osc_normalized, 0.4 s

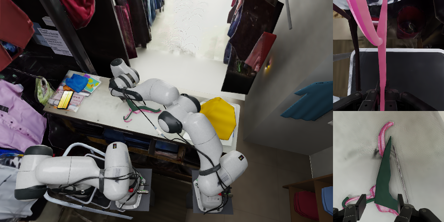R 547 303 106, 0 -1 -100, 69 -72 1, 56. L 35 696 -208, 9 30 -95, 96 -27 1, 9. Camera -171 -3 1184, 50 3 -87, 3 -100 -1

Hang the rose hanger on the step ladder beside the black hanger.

[-0.001, 0.011, -0.167, 0.000, 0.000, 0.000, -0.27, 0.056, 0.191, -0.032, 0.000, 0.000, 0.000, 0.99]
